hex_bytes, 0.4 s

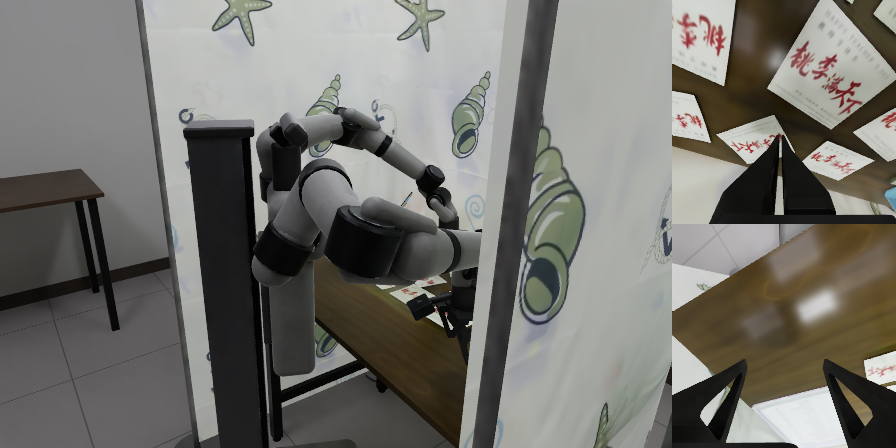R 242 536 782, -1 100 -2, -14 1 99, 89. L 328 572 1254, 9 100 2, -83 6 56, 3. Base. Camera 616, 0 34 94, 100 0 0

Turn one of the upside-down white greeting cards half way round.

80080080080080080002E87D77D81E7DA7D9548FA8800800800
